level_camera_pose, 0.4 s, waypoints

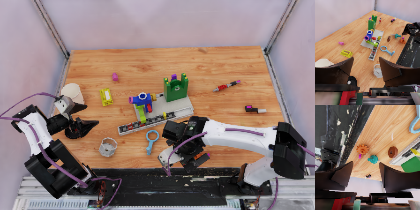R 105 853 299, -5 100 2, -54 -5 84, 85. L -290 739 407, 76 21 61, 63 0 -78, 85. Camera 955, -3 86 51, 100 4 0
R526713325495600502446495584085 L428685352576521561563500422085

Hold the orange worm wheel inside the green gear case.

R530717323500600501416500555086 L428685352576521562563500423086
